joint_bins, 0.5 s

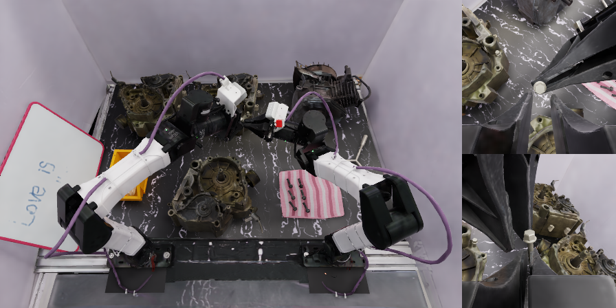R joints 25 82 45 46 -49 -14, 327 -24 275, 28 96 8, 88 -29 38, 4. L joints -41 82 77 -19 8 4, 314 0 290, 60 -70 -39, -76 -65 1, 19. Camera -183 18 949, 51 0 -86, 0 -100 0

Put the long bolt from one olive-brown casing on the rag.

128 130 129 130 127 130 0 130 120 127 120 130 129 55
